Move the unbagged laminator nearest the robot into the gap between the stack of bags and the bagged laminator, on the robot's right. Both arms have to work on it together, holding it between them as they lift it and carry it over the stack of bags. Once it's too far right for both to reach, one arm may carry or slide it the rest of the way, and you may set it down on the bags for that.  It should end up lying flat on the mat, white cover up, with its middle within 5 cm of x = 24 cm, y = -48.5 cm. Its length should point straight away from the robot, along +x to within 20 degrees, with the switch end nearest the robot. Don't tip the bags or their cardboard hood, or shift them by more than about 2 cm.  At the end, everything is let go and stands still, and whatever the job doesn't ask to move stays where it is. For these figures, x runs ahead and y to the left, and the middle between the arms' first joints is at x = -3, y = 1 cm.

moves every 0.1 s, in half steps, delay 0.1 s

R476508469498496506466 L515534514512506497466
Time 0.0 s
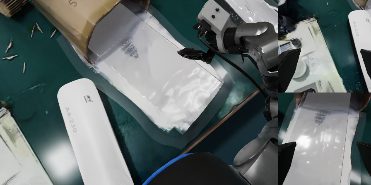C570 R533632334431562537551506586082e580621284 L435614239482561577596495526082e465607179

R454516439494492511466 L529568531523512493466
R437522415493488515460 L542588543527518491460
R435520411492486514468 L545586550525522494467
R433522410492486514466 L539580548519522492466
R436526410491486511480 L539576548515524491480
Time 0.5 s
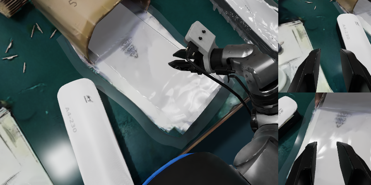C570 R522636320423557529545515588020e575630280 L441629245493547588597483517019e471620177

R433530407491484508487e465542467 L537570547507524491487
R431532406489482507500e467536464 L535568543503522487500
R430536402485480506500 L534562541498522486500
R428538401484480508500 L534558541494522485500
R431542400486480505500 L531554542491520485500
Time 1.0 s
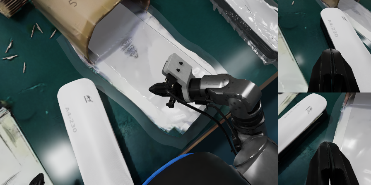C570 R508643302417553518535526590000e567639272 L448643255512541590596473500000e471627182

R430542402488482506500 L531552542487522487500
R427542405489482504500 L528546539481522488500
R425540404488482506500e496508469 L526542538477522490500
R449528432490486503500e503502487 L518530522482514494500
R473512456493490502500 L512522507490506497500
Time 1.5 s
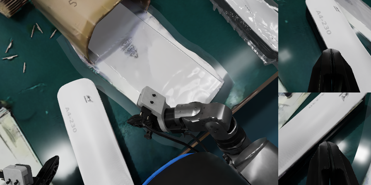C570 R495652285415552504526535590000e563643263 L453651265529547583592464489000e465628190

R487496475495494503500 L507510498
R492496481498494503500
R494496482498494503500
R492496484498494503500 L502496501
R496496489 L503496502
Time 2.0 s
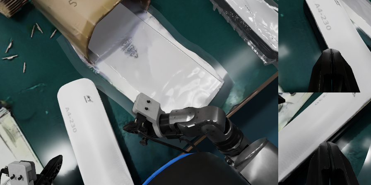C570 R493653282414552502524536590000e564643263 L454653265530549581592462489000e464628192

R497496490
R499498494
hold
hold
hold
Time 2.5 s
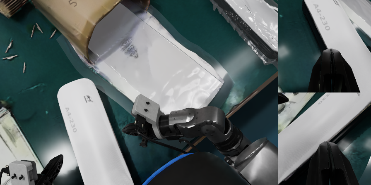C570 R492653280414551500522537590000e564643262 L455653265530550581592463488000e464629192

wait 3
R496538499 L502540501
R490578500 L504578501
R486598502 L509596502
R482590501 L513592500
R480564497 L519568502
R479548494 L525550504
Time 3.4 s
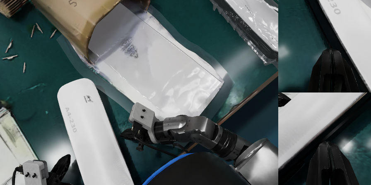C570 R490667279414550499522539590000e567642260 L456667267530549582592463489000e468634194

R478524493 L526526505
R479512494 L526514505
R479494491502498504500 L536502506502506494500
R475480486501494511500 L547496509504510488500
R466468479499490517500 L555490507507514485500
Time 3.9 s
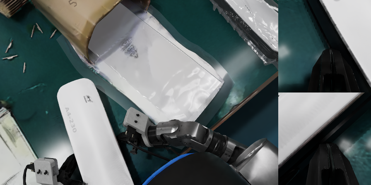C570 R487672278414551500522538590000e565643259 L459671268529549582593464489000e470636194

R460458474498488522500 L567486512509520482500
R461460472497490520500 L563484511511518483500
R463460473497490520500 L561484510509518482500
R464460474498490519500 L561484510509518482500
R464460474498490519500 L559486508510518480500
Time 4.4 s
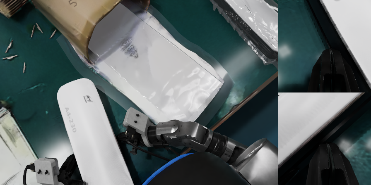C570 R486672278414550500522538590000e565643259 L459671268527550582593465490000e470636194

R464460474498490519500 L559486508510518480500
R464460474497490520500 L559484508510518480500
R464460474498490519500 L559484508510518480500
R464460474498490519500 L559486508510518480500
R463450473497490520500 L561476510512520481500
R463440473497490523500 L561466510514520483500
R464428472497488523500 L561454510514520483500
R464418472497488526500 L561444510515520481500
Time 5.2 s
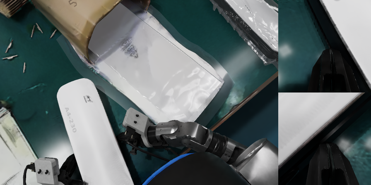C570 R487672278415552501523537590000e564643259 L459671268527551581594466491000e470636194

R461402475496488528500 L558430510516520480500
R462394478496488528500 L555422510515518481500
R463384476495488526500 L557412509515520481500
R464378477495488526500 L555408507515520481500
R466398476495488526500 L558430507513520480500
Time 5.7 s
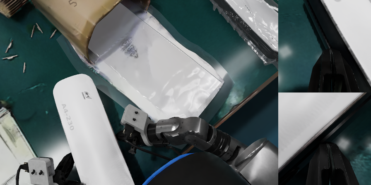C570 R486663278415553500523537590000e563644261 L459660268527551582594466490000e468633192

R467422474496486528500 L558452507513520480500
R468440473495486526500 L558472507510520480500
R465442473496488528500 L555474507512520481500
R465442473496488528500 L555474507512520481500
R465442473496488528500 L555474507514520483500
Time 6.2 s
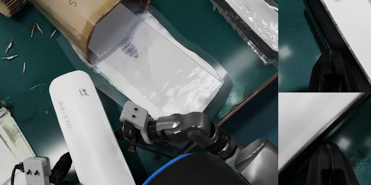C570 R486658278415553500523537590000e560644262 L460656268527550582593465491000e467632192

R465442473496488528500 L555476507514520483500
R465444473496488528500 L555476507514522483500
R481440482496488528500 L572470515514522483500
R496436489496490528500 L587466522514524483500
R513434503496492528500 L605462531512526481500
R519438508495494526500 L614464536512528481500
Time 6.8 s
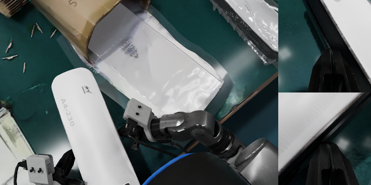C570 R489657280415553502525537590000e562643262 L462654270527549583593466489000e468633194

R528444517496494525500 L622470542510528480500
R531448522497494526500 L630474545510528480500
R541450532497496526500 L640476551509528482500
R544450542499498527500 L645476555509530482500
R549452551499498527500 L652474558509532482500
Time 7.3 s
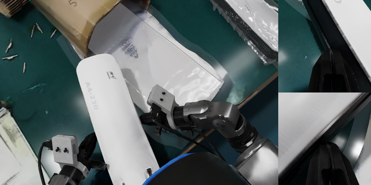C570 R504656289416554506531537588000e573640262 L476652280530548583593466486000e470639204

R551454555500498526500 L658476558506532482500
R556456562502500524500 L664476560506532482500
R556454564503500525500 L665480558504534482500
R557454567505500526500 L667484556502534484500
R559456571506498525500 L669486556502536484500
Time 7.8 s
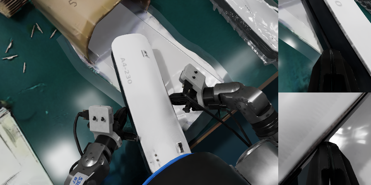C570 R523658304417555512539540583000e584632263 L496650296534545582592465481000e478644222

R558458576509500525500 L671486555504536485500
R557458577510500523500 L670484552504536485500
R552464576510500523500 L665490548504534485500
R522460550513494523500e499488530 L634488523504532485500e538484542
R492454524513490523500e495496519 L602484499505530487500e516490522
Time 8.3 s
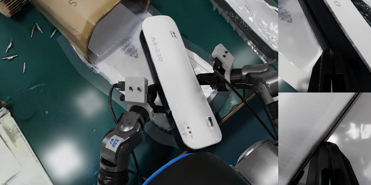C570 R542660319419555520548543577000e587627267 L515652311539545580590464476000e488642236

R498458532514490521500 L611484508505530487500
R493458525511488521500e492494527 L606478507507528485500e521484529
R487458520512486520500e493496522 L601472500508528483500e517486524
R490470525511486519500 L606478507508530483500
R486466522511486519500e486498527 L600476505508528483500e523484526
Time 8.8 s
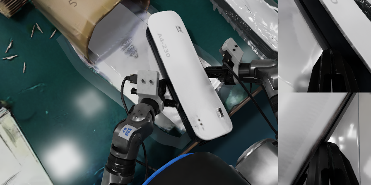C570 R548661325419554524550542576000e587626270 L521655316540547579590466474000e489640241

R482464514511486519500e490498520 L596472497509528482500e518486522
R490472523510488520500 L608474505511528483500
R487470520510486520500e483498528 L605470506509528482500e526480528
R493482522509488517500 L609480507508526483500
R478472508509484517500e486498522 L595472493511526483500e523488516
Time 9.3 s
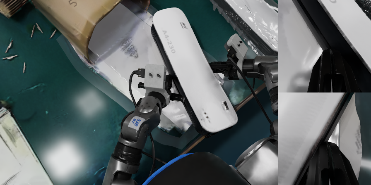C570 R553665330420553527553542574000e585626275 L526658320542548578590466473000e491637245

R483480515509484517500 L598478498511524483500
R482482516510484516500 L592482496510526485500
R480480515510486516500e479498527 L590478492508526483500e527488514
R481488511509488512500 L588480488508526486500
R487494510507494508500 L579488483505526487500
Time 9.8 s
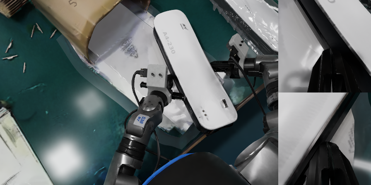C570 R554667332418551526550542576000e582626279 L527664323540549578591466474000e492635247

R491500511506498505500 L568498482501524488500
R494500511506502499500 L549496483499522492500
R498500509505506497500 L529504485497520495500
R497496508505504497500 L532500485497518495500
R498494506 L534498486497514495500
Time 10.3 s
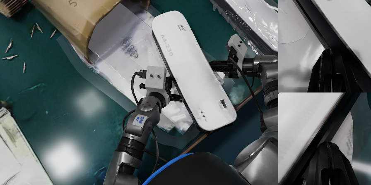C570 R554668333418551527550539577000e581626279 L527667322544549575589464471000e492635247

R498492506 L534496489498512496500
R498492506 L534496489498512496500
R498492506 L534496489498512496500
R498492506 L534494489500510497500
R498492506 L534494489500510497500
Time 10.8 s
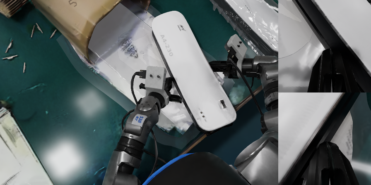C570 R554668333419551528550538577000e581626279 L527667322545550575589464471000e492635247

R498492506 L534494489500510497500
R498492506 L533494490501510496500
R498492506 L533492490499510494500
R498492506 L532492492499510494500
R508486509502506501500 L509488489499510494500
R521480512502510501500 L487484485498508496500
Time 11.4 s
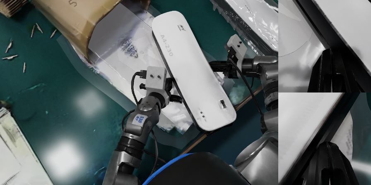C570 R554668333419551528551539577000e581626278 L527667321545550574589464470000e491635247

R521462512506514499500 L467470477500504500514
R520446513511516496500 L448464475502498501506
R512422514520518490500 L444450461504496501513
R505406516527518488500 L442438454506494502509
R492414514529524489514 L433428445506490505527
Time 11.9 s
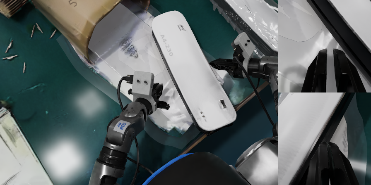C570 R557661332423552537559534574000e586626272 L517663315545552573589465470011e482637241

R480428512526530493507 L429422442506488505521
R459444504524536496511 L427428441508488506525
R444450500521540496506 L427436443508488506515
R432462493521542496511 L428446446508488506518e473504456
R429472490521542493507 L428452449506490505511e475500457
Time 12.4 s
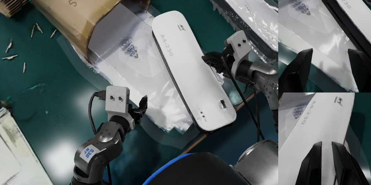C570 R547650332437547561576521562015e585630262 L500650302535551578593471478050e472639230

R428484482519540489500 L420458450507490508515
R428494479517540488500 L414462448507490508510
R430502476518542484500 L414464448507490508514
R428506475516542482500 L414464448508490506509
R422508470518542481500 L411468451507490508511
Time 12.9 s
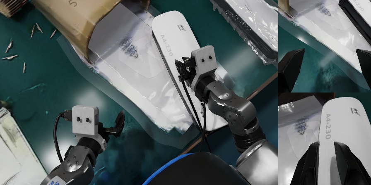C570 R529648328460541582591512539020e570642257 L482643290526551582596477484073e465637219

R449504481514526485500e450512489 L441478469506494505506e482480455
R479502491509512489500e489502501 L470484489506496502500e492490481
R503500500506504492500e514498511 L489490501e500500497
Re514496511 L489496501e498498499
R467510484505514494500 L457492484502492504500
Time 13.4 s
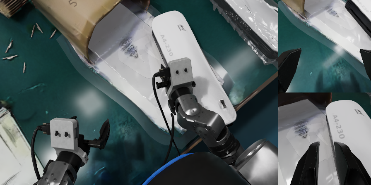C570 R521648325475536590597503525020e561645255 L475639285523549584597479485080e461633211

R468510485505514494500 L458494482502494504500
R477506490505510494500 L466492489502494504500
R503498500505504494500 L489494501
R503498502 L490498503
R503496502 L490498503
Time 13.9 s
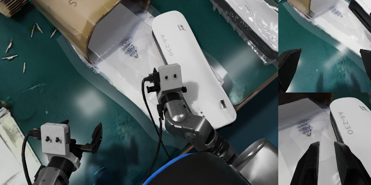C570 R517650323481536591598501520020e558645255 L470639283522549585597480486080e461632208

R503498502 L492498501
L492498501
L494498501
hold
hold
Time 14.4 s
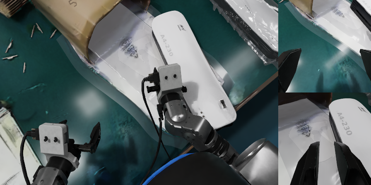C570 R517650323482536592598500520020e558645255 L469639283520549585597481488080e461632208

hold
Re503500505 Le500500500
Re507498511 Le500500500
R490530510499510502500
R487532507498510503500e488500509 Le500500500
R492526504497508500500e497500510 Le500500500
R493534512501514498500
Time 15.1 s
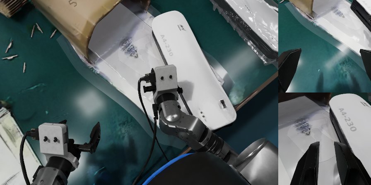C570 R516653324486536592599500515020e557645257 L469639283520549585597481488080e461632208

R490532510499512502500e484500510 Le500500500
R495548509500510500500
R505550509501506498500
R511548511
R519536512
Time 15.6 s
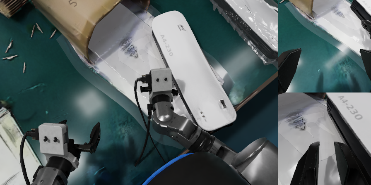C570 R515662326492536593600499509020e556645258 L469639283520549585597481488080e461632208

R526514515503502500500
R535502520504506498500
R542490525502508497500
R547486527502508497500
R568484543502508497500
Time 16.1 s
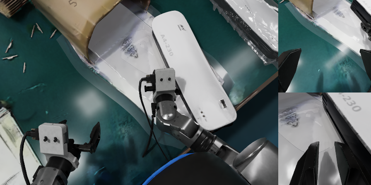C570 R519665328492536593600500509021e558645259 L469639283520549585597481488080e461632208

R585486556502508497500
R588484566503506500500
R590488570503506500500
R599492578503506500500
R610500581501508498500
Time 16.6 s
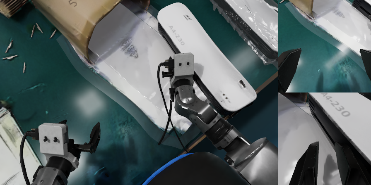C570 R532662340492534594600499509021e565643263 L469639283520549585597481488080e461632208

R613508576497510498500
R613506573498512499500
R606512565498512499500
R604512561501512498500
R589506552503512500500
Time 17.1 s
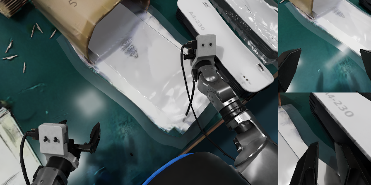C570 R548666353491537592599499510021e569639271 L469639283520549585597481488080e461632208

R576496546506510499500
R563492539507510498500
R558496533505508497500
R548496523504508498500
R545492514504510495500
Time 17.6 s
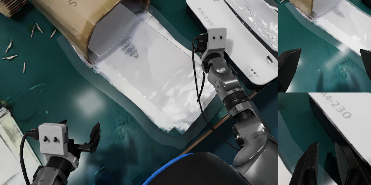C570 R555669360491536593600501510021e568637276 L469639283520549585597481488080e461632208

R539492508502510497500
R500500500500500500500
R500500500500500500500
hold
R508492503
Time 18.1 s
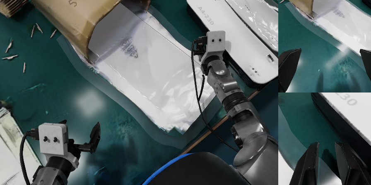C570 R555672358490539592599502510021e568637276 L469639283520549585597481488080e461632208

R511490506
R511490506
R511490506
R511490506
R509492505
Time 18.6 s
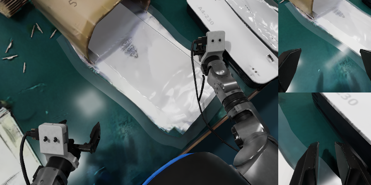C570 R555672359490539592599501510021e568637276 L469639283520549585597481488080e461632208

R508494503
R505496504
R503496502
hold
hold
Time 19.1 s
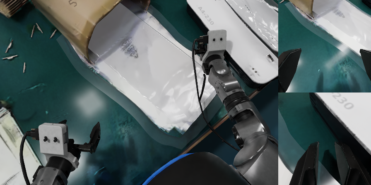C570 R556671359491538592600501510021e568637276 L469639283520549585597481488080e461632208

hold
hold
R495494496
R491486493
R482472484499500502508
R476462479497500500508
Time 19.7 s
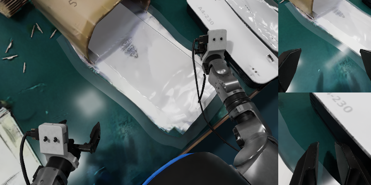C570 R556669358492538592600499509022e569637275 L469639283520549585597481488080e461632208

R463440469493498502523
R456422463490498503519
R450416456486498502528
R453422456485498503519
R456430458482498501528
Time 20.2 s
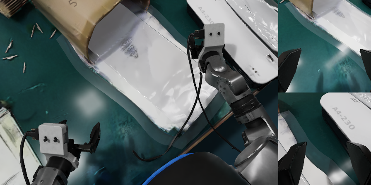C570 R548653351492543590600499509063e573636273 L469639283520549585597481488080e461632208

R456432458482498501519
R471458472487498500510
R486486482492498501500
R498506493
R497504495
